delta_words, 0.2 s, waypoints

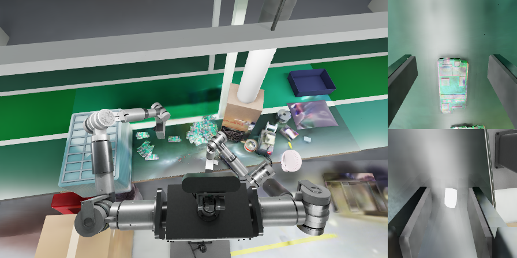R 94 1278 444, 0 100 -1, -11 -1 -99, 23. L -203 1207 643, 1 100 0, -3 0 100, 47. Camera 1295, 0 87 49, 100 0 0

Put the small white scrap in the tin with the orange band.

R down 3 tipaway 0 close 1 L right 0 tipaway 0 close 1
